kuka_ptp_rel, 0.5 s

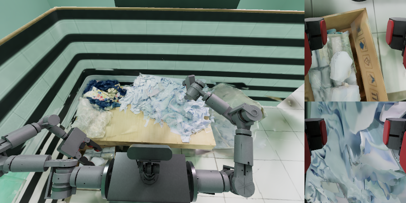R joints 20 79 0 -62 -106 -80 -48, 747 -298 580, 62 -4 -78, -78 -17 -61, 106. L joints -113 15 136 -119 -124 69 89, 194 440 372, -19 -45 -87, -98 17 12, 106. Camera -113 -12 1471, 63 1 -78, 3 -100 1

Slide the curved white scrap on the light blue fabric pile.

R: PTP_REL {A1 0.01, A2 0.69, A3 0.10, A4 0.44, A5 -0.09, A6 -0.17, A7 0.22}
L: GRIP(105.8)
